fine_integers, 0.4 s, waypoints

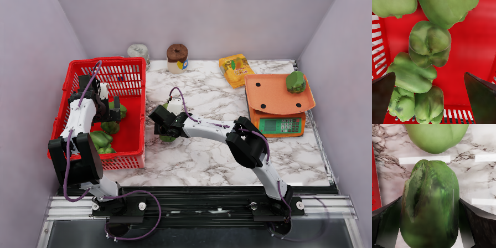R 328 124 47, 62 16 -77, 2 -98 -19, 76. L 328 383 120, 39 7 -92, 11 -99 -3, 100. Camera -159 45 959, 49 0 -87, 0 -100 0
32773,12444,4718,-27917,595,-9695,7555,32815,38326,12007,-30203,-1620,-6214,10050

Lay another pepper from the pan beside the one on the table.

32991,12350,4467,-28143,561,-9976,3482,32792,38338,12013,-30198,-1620,-6205,10106
